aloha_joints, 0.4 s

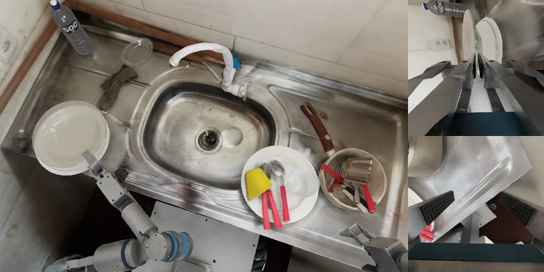R joints 138 -103 -59 -115 -54 141 -18, 339 -403 60, 1 0 -100, -68 -73 -1, 93. L joints -85 -107 155 -107 94 129 23, 362 378 107, 42 81 -42, -25 -34 -91, 5. Camera 307 18 912, 25 8 -96, 30 -96 0
[-1.491, -1.864, 2.707, -1.862, 1.639, 2.246, 0.403, 0.05, 2.410, -1.798, -1.031, -2.004, -0.948, 2.469, -0.317, 0.99]

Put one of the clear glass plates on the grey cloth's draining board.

[-1.570, -1.881, 2.686, -1.838, 1.651, 2.222, 0.413, 0.00, 2.415, -1.792, -1.028, -2.002, -0.948, 2.470, -0.321, 0.99]
